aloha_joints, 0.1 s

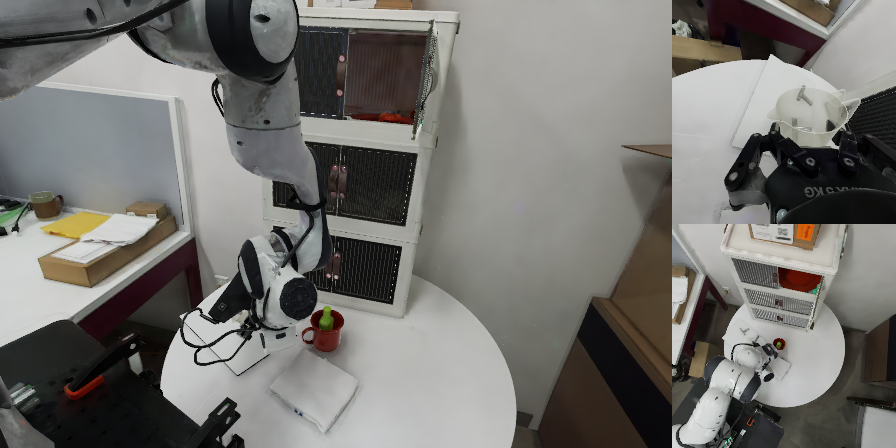R joints -3 60 4 -115 113 137 -36, 507 134 118, 34 67 -66, 88 3 48, 73. Camera 18 -353 685, 80 43 -41, 50 -86 6
[-0.053, 1.040, 0.062, -2.006, 1.965, 2.385, -0.621, 0.84]

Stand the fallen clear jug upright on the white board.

[-0.082, 1.157, 0.153, -1.909, 1.913, 2.301, -0.304, 0.38]
